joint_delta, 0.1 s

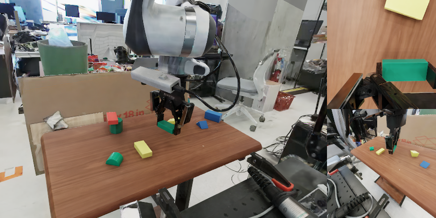R joints 29 37 -26 -119 33 150 51, 569 9 48, -1 2 -100, 95 30 0, 60. Camera 121 301 339, 78 -47 -40, -49 -87 8

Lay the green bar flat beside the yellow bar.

R546502483487514512605460
